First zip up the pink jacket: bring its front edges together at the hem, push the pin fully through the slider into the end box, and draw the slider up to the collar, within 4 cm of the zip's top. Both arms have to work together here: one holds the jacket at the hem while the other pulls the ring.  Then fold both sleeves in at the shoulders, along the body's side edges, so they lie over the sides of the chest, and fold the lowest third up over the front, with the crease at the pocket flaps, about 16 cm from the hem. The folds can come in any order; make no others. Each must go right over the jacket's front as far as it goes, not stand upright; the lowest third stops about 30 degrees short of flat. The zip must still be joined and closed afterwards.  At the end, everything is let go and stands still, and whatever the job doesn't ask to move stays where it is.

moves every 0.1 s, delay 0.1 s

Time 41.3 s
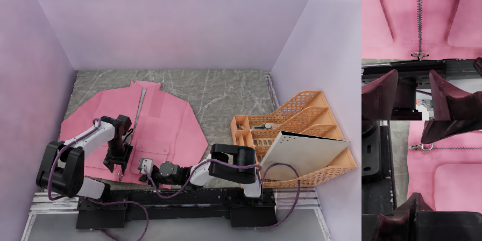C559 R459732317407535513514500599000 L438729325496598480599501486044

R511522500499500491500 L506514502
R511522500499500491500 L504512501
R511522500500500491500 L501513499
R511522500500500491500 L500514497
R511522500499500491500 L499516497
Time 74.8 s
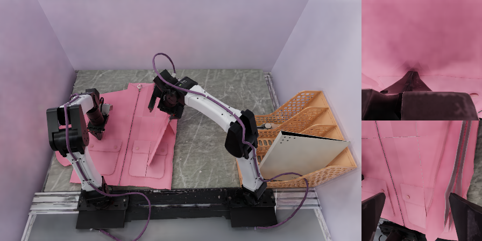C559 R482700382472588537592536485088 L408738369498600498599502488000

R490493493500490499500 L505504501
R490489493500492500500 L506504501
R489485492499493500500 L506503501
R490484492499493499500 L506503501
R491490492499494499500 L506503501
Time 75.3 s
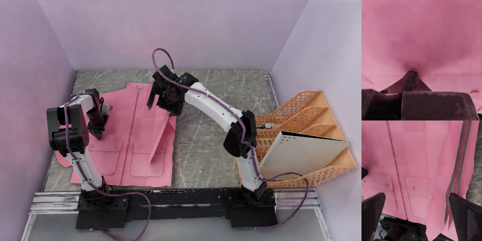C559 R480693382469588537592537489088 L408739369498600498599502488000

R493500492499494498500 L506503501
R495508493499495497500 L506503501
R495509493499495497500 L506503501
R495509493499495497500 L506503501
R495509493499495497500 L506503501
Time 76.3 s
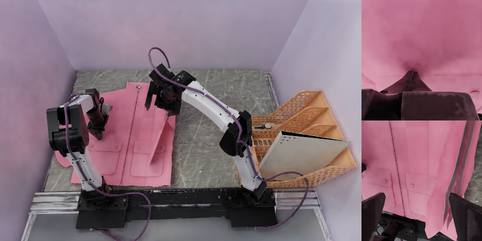C559 R479694381470589535594534493088 L408739369498600498599502488000

R498496499 L506503501
R499496499 L506503501
R499496499 L506503501
R499497499 L506503501
R499497500 L506503501
R499497500 L506503501
R499497499 L506503501
R499497499 L506503501
R499497500 L506503501
R499497500 L506503501
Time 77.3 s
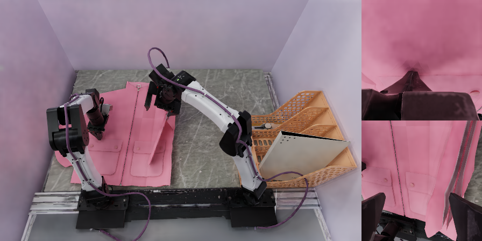C559 R479694380470589535594534493088 L408739369498600498599502488000

R499497500 L506503501
R500497500 L506503501
R500498500 L506503501
R500498501 L506503501
R500498501 L506503501
R502503500503503494500 L506503501
R503507500506505488500 L506503501
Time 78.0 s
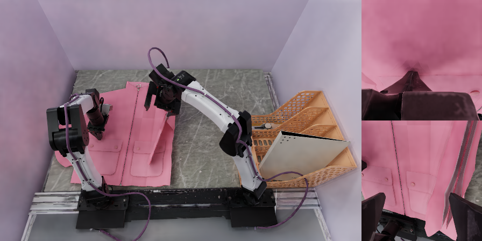C559 R478693380469589534593535494088 L408739369498600498599502488000

R504509500506505487500 L506503501
R509519503507507482500 L506503501
R516529508507509477500 L506503501
R520533510507510475500 L506503501
R523532510509512472500 L506503501
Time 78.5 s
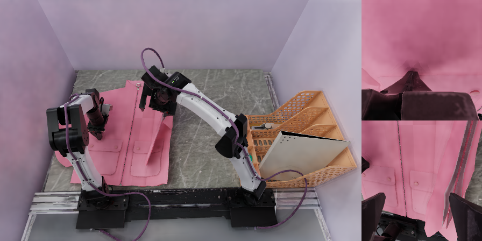C559 R474691377476588541596529495088 L408739369498600498599502488000

R527529510510513471500 L506503501
R528524510510513473500 L506503501
R530522510507511477500 L506503501
R531521509504510480500 L506503501
R530520508502509483500 L506503501
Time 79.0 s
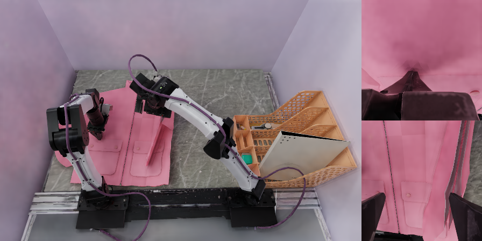C559 R474694377490587549598516492088 L408739369498600498599502488000

R528518510503508484500 L506503501
R527519511503507485500 L506503501
R524517511503506486500 L506503501
R520513511503505488500 L506503501
R516509510503504491500 L506503501
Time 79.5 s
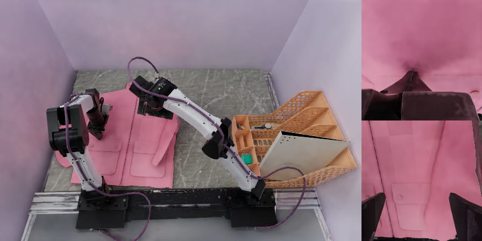C559 R478698377500588548599507488088 L408739369498600498599502488000

R511502509503503495500 L506503501
R506493507504502499500 L506503500
R503490505504501501500 L506503501
R501491503502500502500 L506503501
R500492502 L506503501
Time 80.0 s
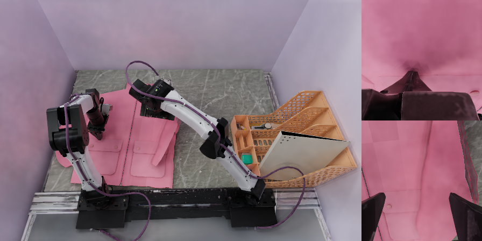C559 R481701379507586550599500486088 L408739369498600498599502488000

R499492501501500503500 L506503501
R499492500 L506503501
R498492499 L506503501
R497493499 L506503501
R496496500 L506503501
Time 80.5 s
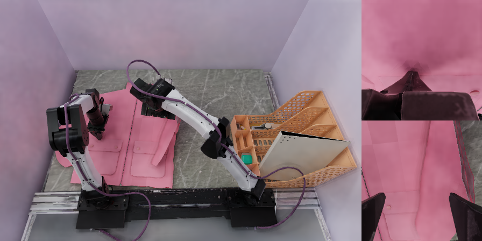C559 R481699379506586551599502486088 L408739369498600498599502488000

R497500499 L506503501
R497502499 L506503501
R498502499 L506503501
R499502499 L506503501
R499502499 L506503501
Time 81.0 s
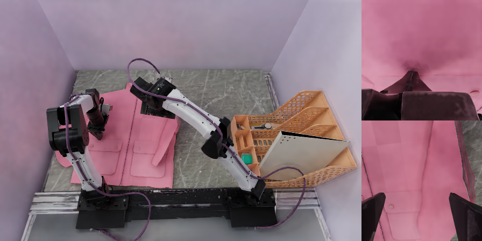C559 R481698380505586552599503486088 L408739369498600498599502488000

R499502499 L506503501
R499502499 L506503501
R508497497498497507460 L506503501
R518492495497494514460 L506503501
R525485493497491520460 L506503501
R519467502501490530485 L506503501
R512469510503490534460 L506503501
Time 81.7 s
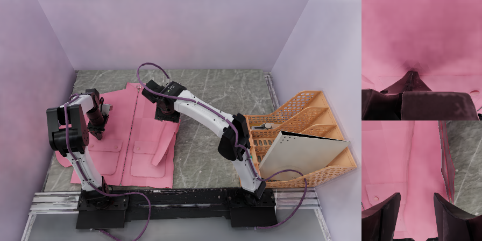C559 R492698375495589545599512488038 L408739369498600498599502488000

R513486510500490531463 L506503501
R516503511497490529474 L506503501
R517509513496490528500 L506503501
R518509512496489529500 L506503501
R517503512498489530500 L506503501
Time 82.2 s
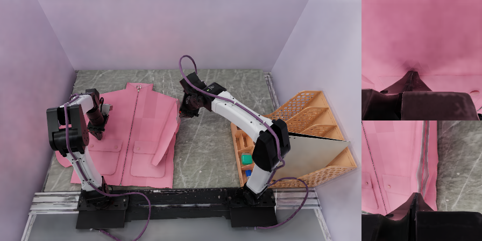C559 R507698379465585540590542488000 L408739369498600498599502488000

R512507511500489529500 L506503500
R507513509501489527500 L506503501
R495524506502490522500 L506503501
R487532505504491517500 L506503501
R482530505505492514500 L506503501
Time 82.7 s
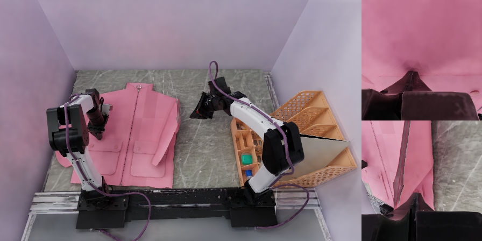C559 R515707381444575536577563489000 L408739369498600498599502488000

R472527508505494510500 L506503501
R465525509503495508500 L506503501
R454517508502497505500 L506503501
R446512504501497503500 L506503501
R457506504 L506503501
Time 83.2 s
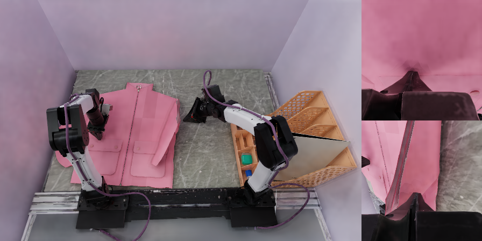C559 R505716381437570534573568494000 L408739369498600498599502488000

R457499510502500500500 L506503501
R456498512502501497500 L506503501
R460501509501501497500 L506503501
R456513502500500493500 L506503501
R458530495496501488500 L506504501
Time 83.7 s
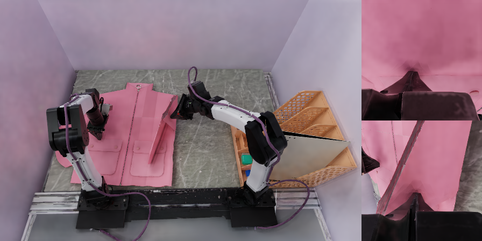C559 R490708385436567538572570499000 L408738369498600498599502488000

R461545494494501483500 L506504500
R468559490492502478500 L506504500
R487575487491503474500 L506503500
R506577486489504474500 L506503500
R520577485488504475500 L506503500
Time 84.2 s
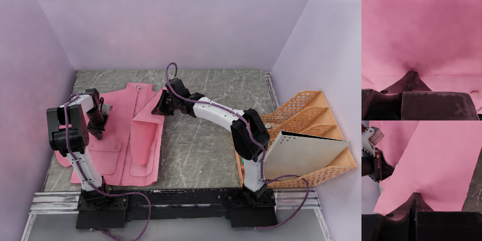C559 R473711386441570540577564502000 L408739369497600498599502488000

R516564487490502479500 L506503500
R507520493496501485500 L507503500
R500494495498499487500 L506503500
R497474496498498487500 L506503500
R496462497499498488500 L506503500
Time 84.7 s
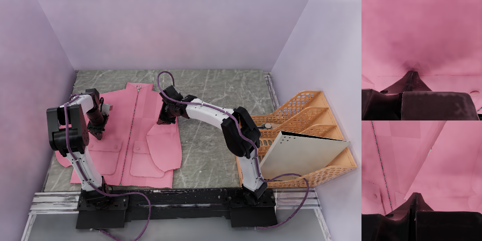C559 R476717384455582536587550495000 L408739369497600498599502488000

R501481495498499489500 L506503500
R506505491496499489500 L506503500
R509525488494499489500 L506503500
R506526490494498491500 L507503500
R502522494496498493500 L506503500
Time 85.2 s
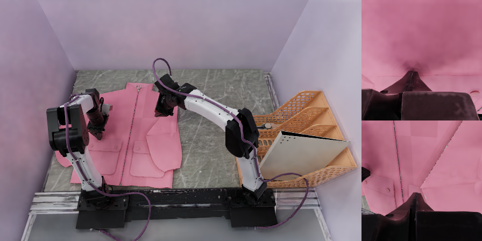C559 R476707384459584537589545495000 L408739369497600498599502488000

R500520495497498494500 L506503500
R499516497498498496500 L506503500
R498506498 L507503500
R497497501 L506503500
R498493502 L506503500
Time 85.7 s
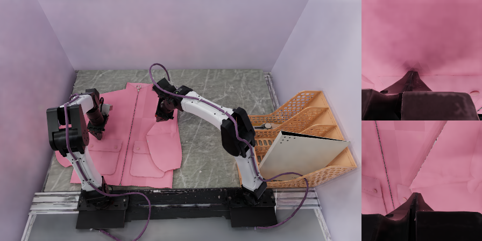C559 R477713382464587532592540495000 L408739369497600498599502488000

R498494503 L506503500
R499495502 L506503500
R499496501 L506503500
R499496501 L506503500
R499497501 L506503500
R499497501 L506503500
R499497501 L506503500
R499497501 L506503500
R499497501 L506503500
R499497501 L506503500
R499497501 L507503500
R499497501 L507503500
R499497501 L506503500
R500497501 L506503500
R500497501 L506503500
R512498508 L513503502
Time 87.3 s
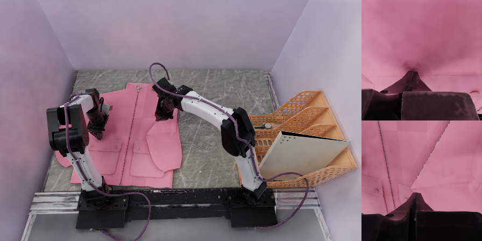C559 R476713382463587533591540495000 L408739369497600498599502488000

R525499516 L520502504
R537500522 L531502507
R546503524499499500500 L540502509500498497500
R548506523499497499500 L550502512500497496500
R544508518498495499500 L558502514501495493500
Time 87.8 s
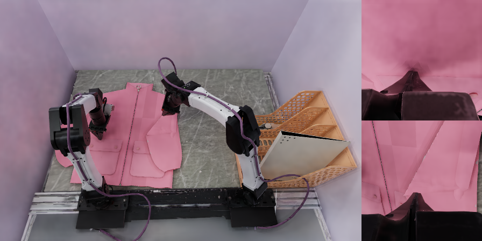C559 R488711392464586537591541494000 L410739370491600497599509486000

R541509515498494499500 L562502516501494490500
R541510514497494500500 L566502517502493488500
R529508506497494500500 L569502518503492487500
R518507499497495500500 L571502519504492486500
R506506492497495500500 L573502519504492486500
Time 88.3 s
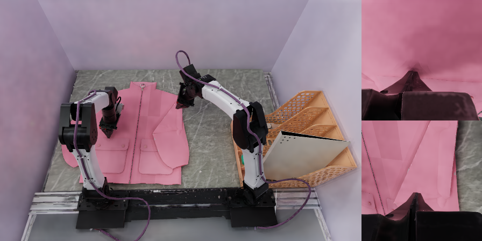C559 R501712401464586536591540495000 L421739372486599495598514486000

R500506488497495500500 L574502520504491485500
R500506488497496500500 L574502520504491485500
R500506488497497500500 L575502521504491484500
R500505490497497500500 L574503521505492485500
R499503493 L576502522505492485500
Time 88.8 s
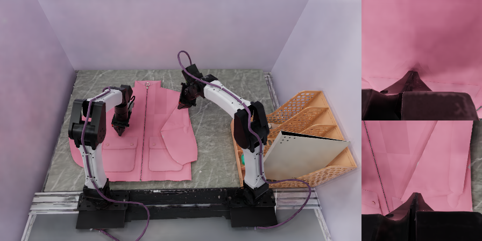C559 R502713398463587534592540497000 L433739376485599493598515490000

R499501496 L576502522506493484500
R501501498 L573502521506493484500
R501501498 L567503520506493484500
L559503518506494484500
L557503517506495484500
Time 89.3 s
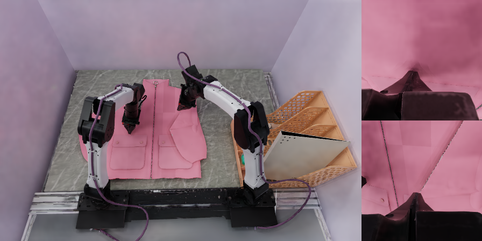C559 R501713398462587533591541498000 L444739378484598493598516493000

L556503517506495484500
L557503518506496484500
L557503518506496484500
L557503518506496483500
L556503518506496483500
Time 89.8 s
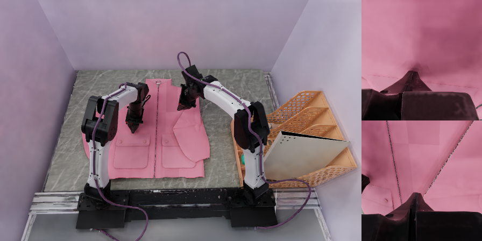C559 R501713398462587533591541498000 L447739379483598493599516494000

L556503518507496483500
L554503517507497483500
L551503516507497483500
L549503516507497484500
L547503515507498484500
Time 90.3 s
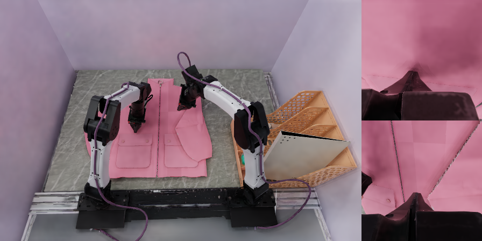C559 R501713397462587532591541498000 L449739379484598493599516496000

L547503516507498484500
L547503516506498484500
L547503516506498484500
L547503515507498484500
L547503515507498484500
L547503515507498484500
L552503515507498484500
L555503515507497484500
L558503515507497484500
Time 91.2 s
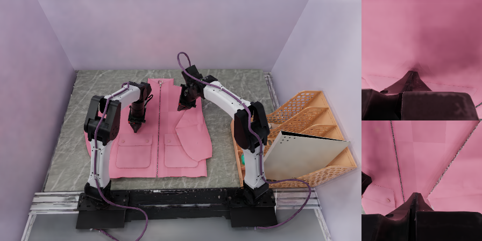C559 R501713397462587532591541498000 L450739380484598492599516496000

L558503515507498484500
L557503514506498484500
L556503513506497484500
L555503513506497484500
L552503512506497484500
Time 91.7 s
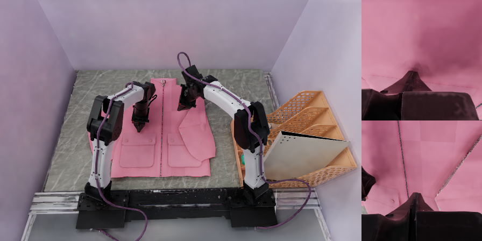C559 R501713397462587532591541498000 L454739380484598494599516496000

L549503512505498484500
L547503512505498484500
L547503512505498484500
L547503512505498484500
L547503512505498484500
L547503512505498484500
L547503512505498484500
R496514500 L537499509504498487500
R491529499500498500500 L528495507503499491500
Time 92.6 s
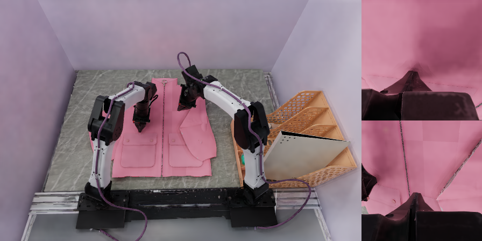C559 R501714397462587532591540498000 L455739380484598493599516496000

R489534499 L523493506503499492500
R486539503501497501500 L512489503502500496500
R485544507502498502500 L500484500500500500500
R488548509 L501469500
R492550508 L501454500
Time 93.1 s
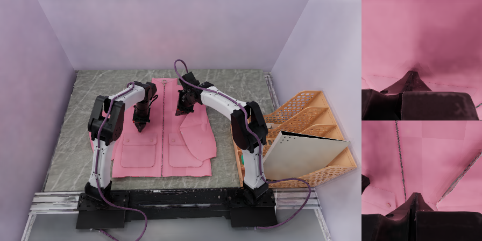C559 R498724395461587531591541501000 L454738380484598493599516496000

R494540508 L504451501
R495526509 L492454500505497495540
R495517508 L479460497507494490540
R496517507 L468461497511491485540
R497522505 L464459504516489482540
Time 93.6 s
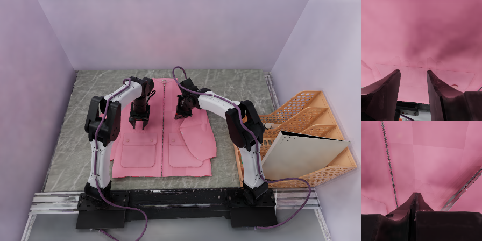C559 R498730396461586532591541501000 L450731380490599494599511501040

R498525504 L468461510519489480540
R499528503 L473465512520491479533
R499529503 L476468511519492479511
R499529503 L476469511519492479505
R498526503 L476467512520492480500
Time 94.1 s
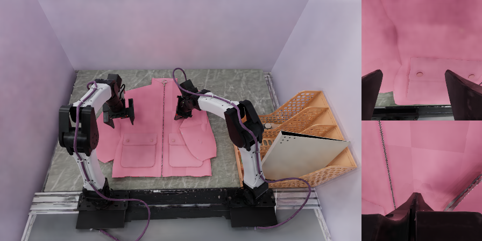C559 R498733396460586532591541501000 L434725382510599511597488520086

R498522503 L476466513521493480500
R498520503 L475468513521493480500
R498519503 L475470514521493480500
R499519503 L472475515521493480500
R498519503 L470478517521494480500
